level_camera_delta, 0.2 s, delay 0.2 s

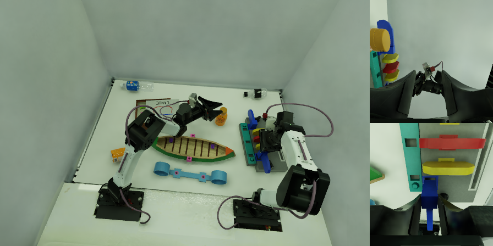R 401 834 419, -1 94 34, 100 0 2, 28. L 187 749 605, 87 -10 48, -17 -98 10, 49. Camera 944, 2 83 56, 100 -2 0

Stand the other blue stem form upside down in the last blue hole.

R500506502499501500472 L500502501500499500501
